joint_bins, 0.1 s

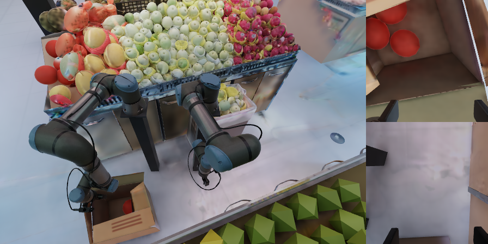R joints -250 -175 -128 32 89 -89, -338 -214 655, 0 -1 -100, -94 -33 0, 87. L joints 74 -174 -91 -15 85 -15, -445 534 588, 17 6 -98, 1 100 6, 88. Camera -745 -70 1891, 59 -1 -80, -1 -100 0

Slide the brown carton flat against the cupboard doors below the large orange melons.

128 128 128 128 128 128 255 133 113 136 132 129 127 255
